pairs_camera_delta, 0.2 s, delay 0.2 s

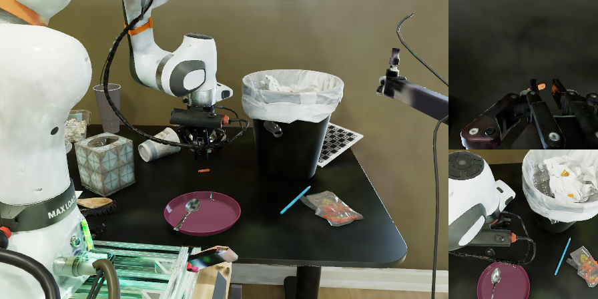R -65 15 1183, -1 85 53, -99 -9 11, 24. Camera 562, 0 -92 -40

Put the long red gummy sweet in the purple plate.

position x=+1 y=+3 z=+27 rotation rx=-4.6 ry=-9.6 rz=-5.3 grip=+14
